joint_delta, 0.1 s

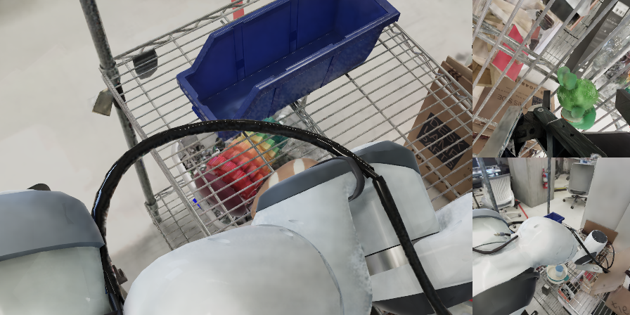R joints -19 68 16 -71 -2 147 -53, 781 -65 16, 21 20 -96, -65 76 2, 72. Camera 388 -187 825, 25 43 -87, 87 -49 0

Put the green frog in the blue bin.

R498505503504501511494499
